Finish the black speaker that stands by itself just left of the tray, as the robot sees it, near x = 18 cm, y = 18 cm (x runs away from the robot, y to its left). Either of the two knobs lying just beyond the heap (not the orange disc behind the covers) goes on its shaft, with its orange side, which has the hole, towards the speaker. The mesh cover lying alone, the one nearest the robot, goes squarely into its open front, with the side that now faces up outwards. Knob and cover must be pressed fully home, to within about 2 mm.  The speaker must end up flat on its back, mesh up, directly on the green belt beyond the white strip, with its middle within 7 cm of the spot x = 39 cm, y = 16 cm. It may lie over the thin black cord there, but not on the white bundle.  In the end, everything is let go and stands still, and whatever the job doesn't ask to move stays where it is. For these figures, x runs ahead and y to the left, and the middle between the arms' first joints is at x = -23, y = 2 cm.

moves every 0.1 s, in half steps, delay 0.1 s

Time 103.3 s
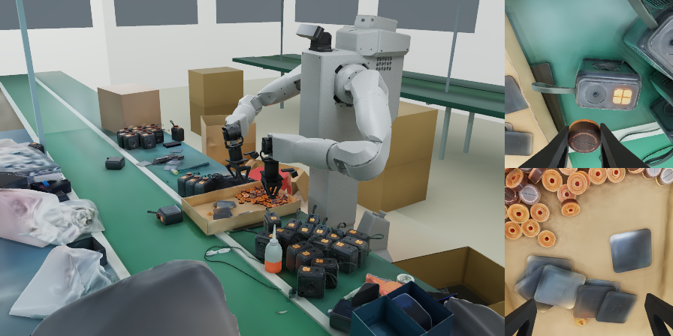C520 R490694728515599494544487411089e503639838 L521689670501600501526501403025e591626588

R496504511505482521500e481468506 Le493486495
R488496510506484519500 Le491484495
R483488507503490516500 L494496498
R489496507502490513500 L494494498
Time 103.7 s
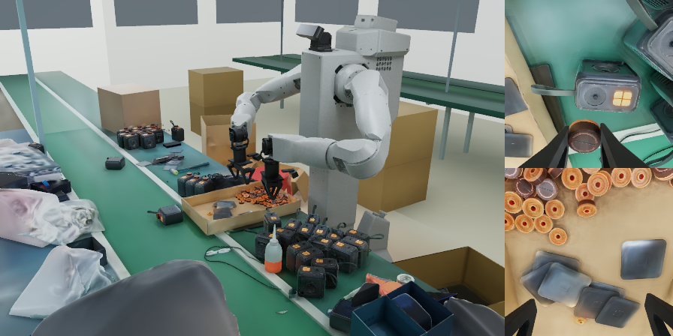C520 R490695730505600499554496416089e501635838 L521690670501600501525501403025e590624587

R498500506502494507500e489480502 L504502501
R503500503e489480502 L504502501
R496494501 L504502501
R489488496
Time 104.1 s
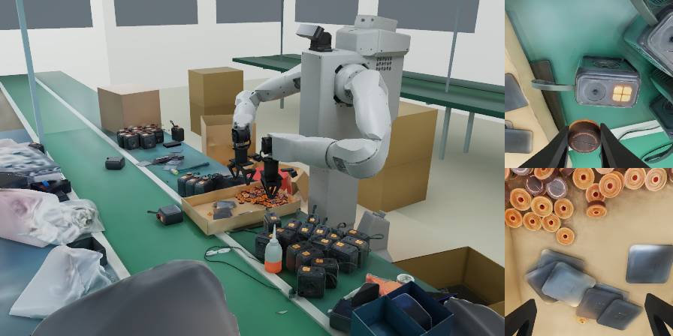C520 R491697731501600501558500418089e500633839 L521689670500600501526501403025e590624587

R494494498
hold
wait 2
L503510497
L509518493
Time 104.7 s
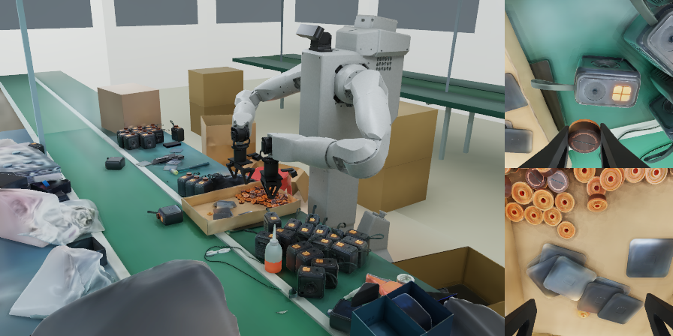C520 R489695731500600500558500418089e499633838 L521689670500600501526501403025e590624587

L512526491
L509528493
L510528497
L507522498
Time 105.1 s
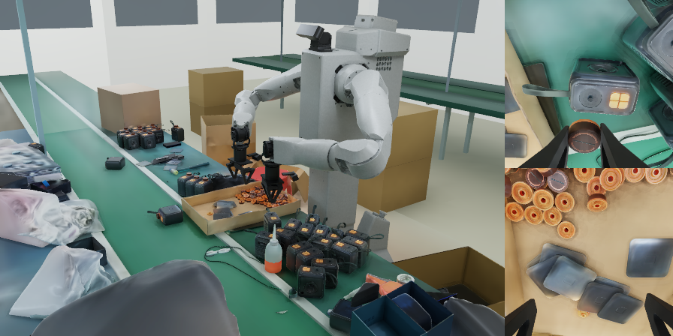C520 R489695731500600500558500418089e499633838 L522693668500600501526501404025e592624587

L505518498
L503516497
L503516499
L502516501
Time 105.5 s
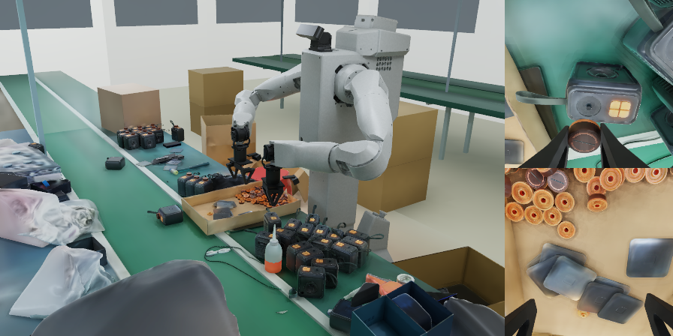C520 R489695731500600500558500418089e499633838 L522696668500600501526501404025e593625587

L502514501
L502508501
hold
hold
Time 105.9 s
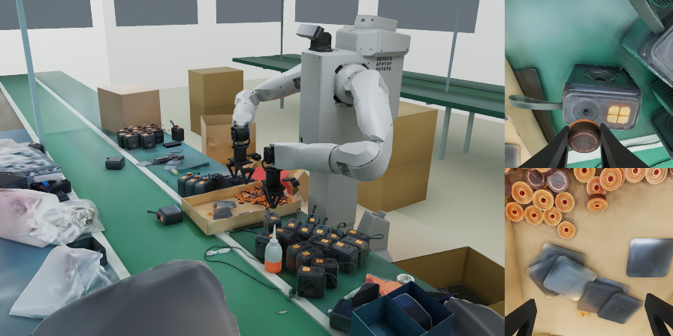C520 R489695731500600500558500418089e499633838 L523698668500600501527501404025e594626587

hold
L499508502
L497514501
L497522501
L499526502
L502522501
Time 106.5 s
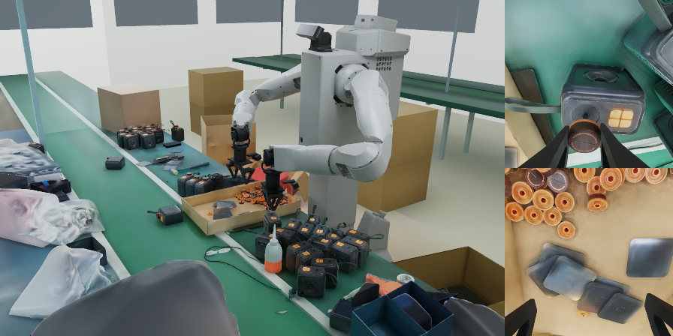C520 R489695731500600500557500418089e499633838 L522701667500600501527501404025e593627588

L502518501
L499516502
L499514502
L501514503
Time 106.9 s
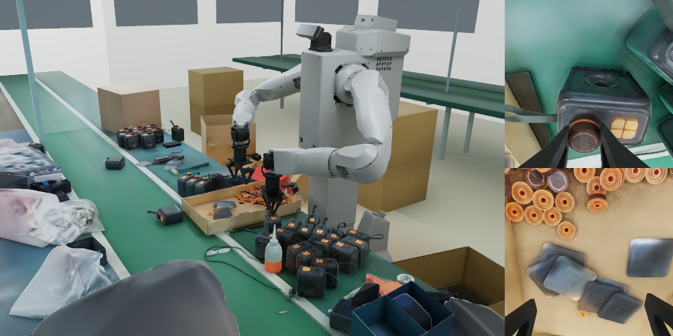C520 R489695731500600500557500418089e499633838 L522705667500600500527501404025e593628588

L502514501
L502514501
L501510503
L501510503
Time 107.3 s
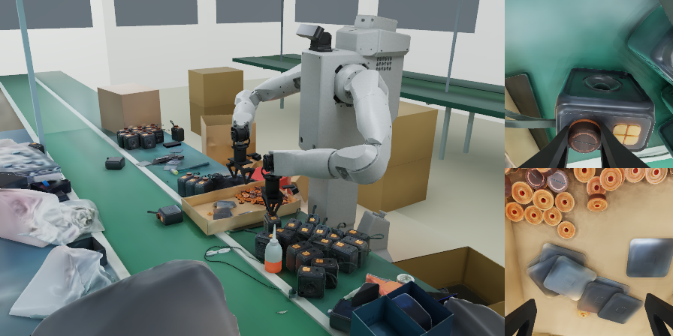C520 R489695731500600500557500418089e499633838 L522706667500600500526500404025e593629589

L503510503
L504508501
L504508501
L504510501
L504510501
L504508501
L504508501
L504510501
L504508501
L504508501
L504510501
L504510501
L504504501500500500514
L504498501
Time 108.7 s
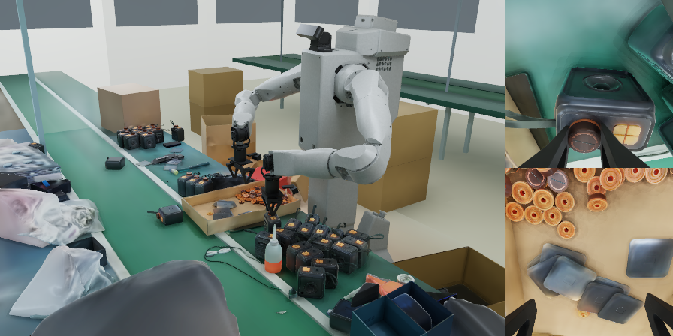C520 R489695731500600500557500418089e499633838 L522706667499600500526500403027e593629589

L504494501501500498508
L502488501
L500478500
L499468502
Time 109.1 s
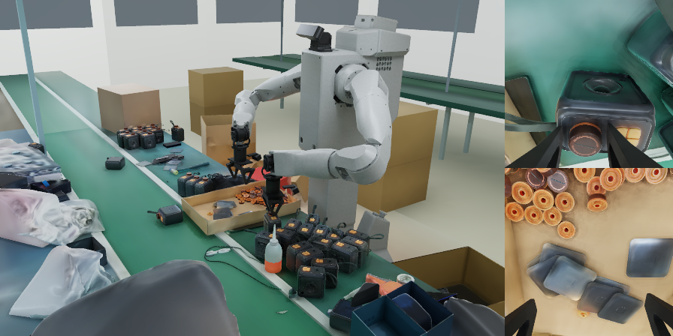C520 R489695731500600500557500418089e499633838 L523706668501600500526500403036e593629588

L498466499502496501538
L495466496502492501538
L499476491505478498525
L501486492508468495506
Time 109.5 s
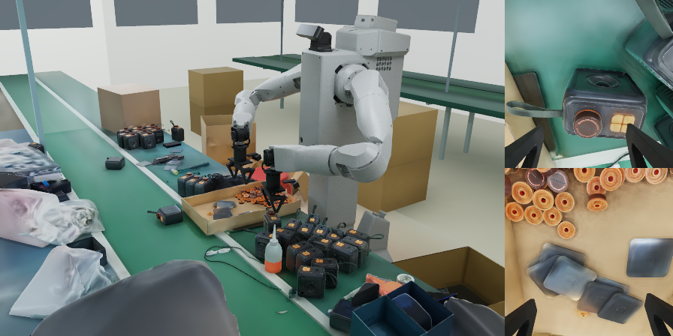C520 R489695731500600500557500418089e499633838 L523700668502600502530502405071e594627587

L500496487508462495500
L500500487509462493500
L505504487511462493500
L504502489511462493500
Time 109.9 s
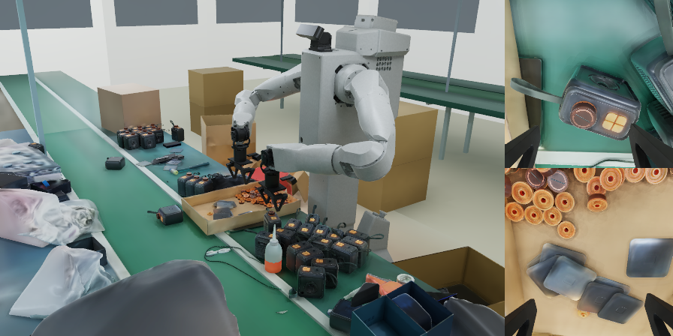C520 R489695731500600500557500418089e499633838 L523698667504599510553506415074e597625586

L505502487509460493500
L502502488509460493500e528506499
L502502488509462493500e530506500
L506506489512462491500
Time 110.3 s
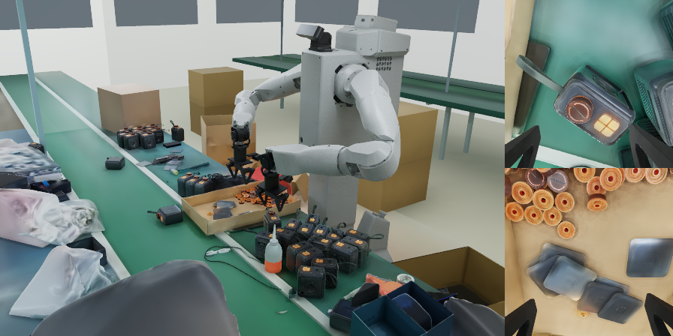C520 R489695731500600500557500418089e499633838 L522698665504598518574509434074e601625586

L510506489512462491500
L507504488510462491500
L503502486509460493500
L500502487511460493500
